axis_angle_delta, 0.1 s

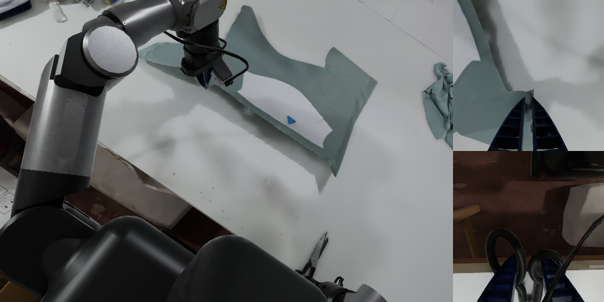R 179 -365 -7, 1 0 -100, 0 100 0, 29. L 492 237 130, -7 -25 -97, -95 30 0, 9. Camera 113 88 877, 31 -3 -95, 54 -82 20

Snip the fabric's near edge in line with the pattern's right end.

right position: 0.0 0.0 0.1; rotation: -0.16 0.53 0.83 0.3; gripper: 2.8
left position: 0.0 0.0 0.0; gripper: 0.0
